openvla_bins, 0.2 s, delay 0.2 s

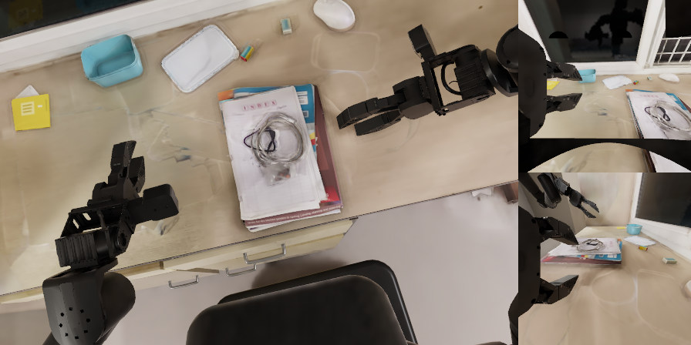R 190 -98 857, -75 31 58, 64 10 77, 78. L -253 -37 800, -8 -62 78, 20 75 63, 34. Camera 879, -12 -26 -96

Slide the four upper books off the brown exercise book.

109 131 132 128 127 128 183 128 128 128 128 128 128 83
